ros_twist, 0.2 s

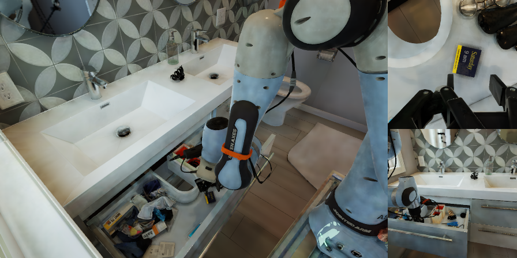R 371 132 -193, 0 0 -100, -35 -94 0, 50. Camera 69 500 531, 57 -51 -65, -67 -75 0

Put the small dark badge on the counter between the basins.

twist: {linear: {x: 0.000, y: -0.001, z: -0.071}, angular: {x: 0.01, y: -0.01, z: -0.01}}
gripper: {position: 0.051}
